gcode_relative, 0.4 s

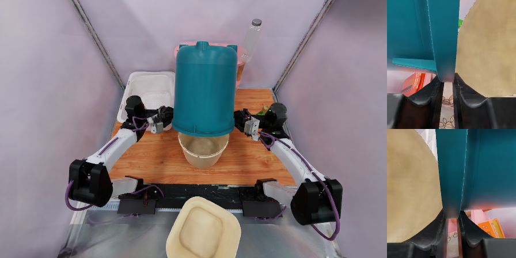R 271 -111 310, 5 100 0, 59 -3 81, 11. L 285 81 308, -4 -100 0, -60 3 -80, 11. Camera -112 11 859, 51 2 -86, 2 -100 -2

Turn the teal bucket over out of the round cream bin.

T1 G91 G1 X47.0 Y-3.6 Z-32.7 A-1.1 B-21.6 C0.4 S0.0
T2 G91 G1 X46.0 Y-3.3 Z-32.8 A-1.2 B-21.2 C0.6 S0.0
